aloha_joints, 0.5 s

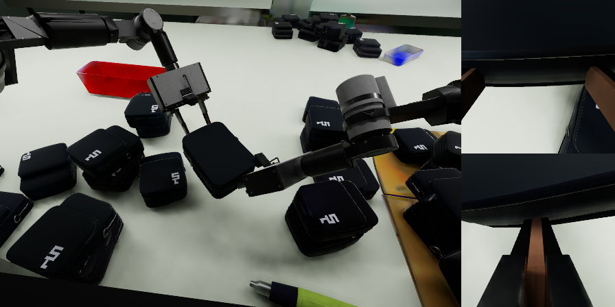R joints 19 86 -15 -104 78 35 74, 441 14 169, 21 65 -73, 67 -64 -37, 0. L joints -22 81 42 -52 13 -90 -69, 587 149 207, -45 -42 -78, -69 73 0, 61. Torso joints 474. Base. Head 6 47. Camera 132 8 612, 68 8 -73, 11 -99 0
[-0.379, 1.413, 0.725, -0.911, 0.220, -1.567, -1.203, 0.83, 0.329, 1.499, -0.267, -1.819, 1.355, 0.614, 1.289, 0.00, 0.474, 0.000, 0.000, 0.000, 0.105, 0.820]

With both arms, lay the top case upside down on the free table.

[-0.378, 1.436, 0.734, -0.895, 0.246, -1.572, -1.169, 0.82, 0.321, 1.520, -0.262, -1.819, 1.321, 0.634, 1.375, 0.00, 0.474, 0.000, 0.000, 0.003, 0.105, 0.820]
